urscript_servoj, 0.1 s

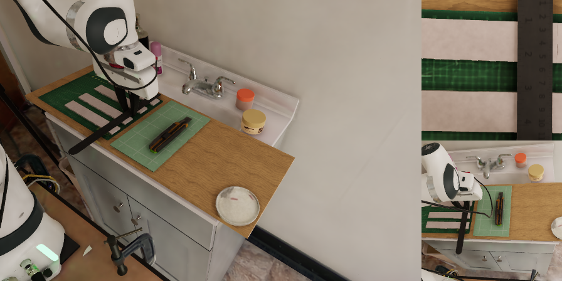R joints -13 -3 25 -155 0 151 59, 389 80 32, 0 0 -100, -1 -100 0, 26. Camera -36 -420 533, 63 34 -70, 53 -85 7
servoj([-0.2226, -0.0606, 0.4316, -2.7059, -0.0016, 2.6382, 1.0242])
rq_move(175)

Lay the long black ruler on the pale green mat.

servoj([-0.2176, -0.1100, 0.4236, -2.7056, 0.0385, 2.5923, 0.9848])
rq_move(209)
